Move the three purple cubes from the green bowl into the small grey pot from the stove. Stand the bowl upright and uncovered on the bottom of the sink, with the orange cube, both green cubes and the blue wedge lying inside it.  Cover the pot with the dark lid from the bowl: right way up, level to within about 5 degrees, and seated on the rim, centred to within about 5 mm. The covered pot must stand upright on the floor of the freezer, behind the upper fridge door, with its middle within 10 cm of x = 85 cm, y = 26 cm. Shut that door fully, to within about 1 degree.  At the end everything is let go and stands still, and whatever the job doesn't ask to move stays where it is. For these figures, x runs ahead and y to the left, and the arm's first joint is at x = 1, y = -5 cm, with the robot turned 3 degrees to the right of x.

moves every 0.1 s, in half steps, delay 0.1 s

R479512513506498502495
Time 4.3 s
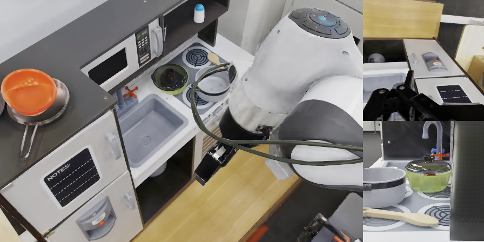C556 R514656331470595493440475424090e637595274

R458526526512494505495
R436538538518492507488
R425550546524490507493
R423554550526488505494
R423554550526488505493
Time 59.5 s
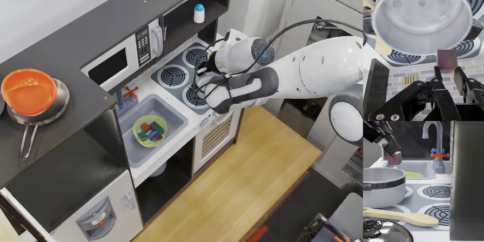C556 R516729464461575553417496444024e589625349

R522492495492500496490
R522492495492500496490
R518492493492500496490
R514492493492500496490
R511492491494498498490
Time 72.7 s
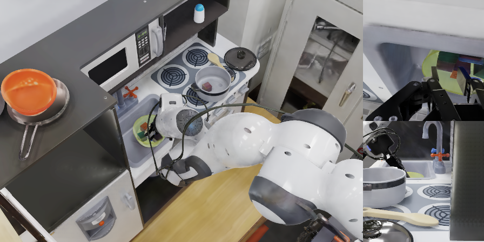C556 R476762429468580551433519429032e552646329

R500516508496500506500
R497510512494500508500
R493506514493500510500
R489504515493498510500
R489502515493498510500
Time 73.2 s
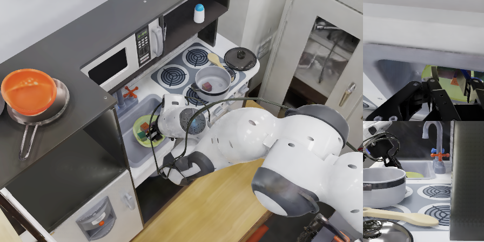C556 R476765429466581548431513429032e554647333

R491500514496498506500
R493498512
R496498508
R496500506
R496500506
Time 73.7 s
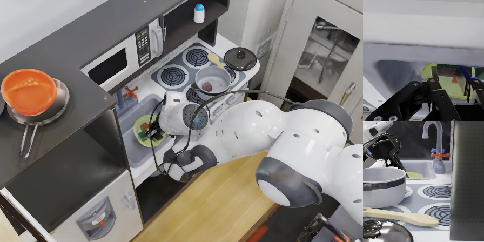C556 R476765430463581546430509429032e557647336

R498502506
R500502506
R502504504
R500504502
R500504500
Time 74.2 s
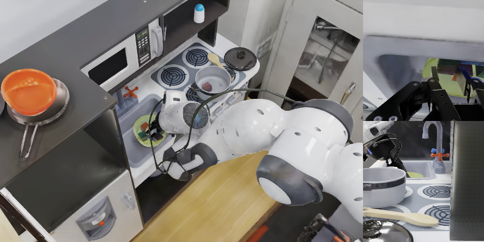C556 R475764431463580546431509428032e557647337

R498504500
R500504500
R500504500
R500504500
hold
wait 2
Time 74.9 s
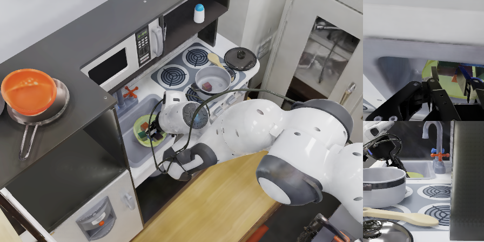C556 R475765431463581546432509428032e557647337

hold
hold
R500500500500500500468
R500500500500500500468
R500500500500500500471
R500500500500500500476
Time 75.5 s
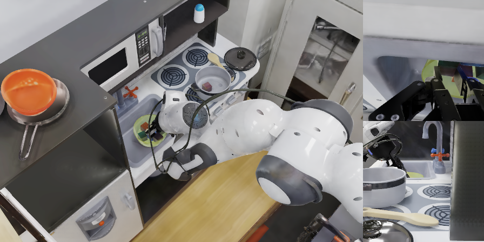C556 R475765431463581546432509428024e557647337

R500500500500500500476
R500500500500500500476
R504484496
R508468492
R510442493
R515416491
R534392498500504500490
R558376501498508498490
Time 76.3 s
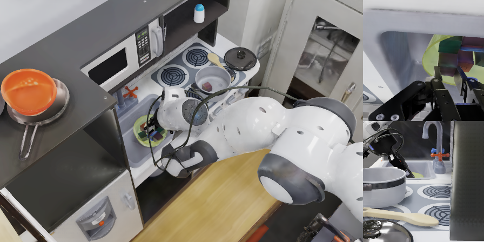C556 R474759432461580547431509428024e558644337

R576374506496512496490
R586378507496514496490
R597388512494516496490
R603398516494516498490
R605422522494516498490
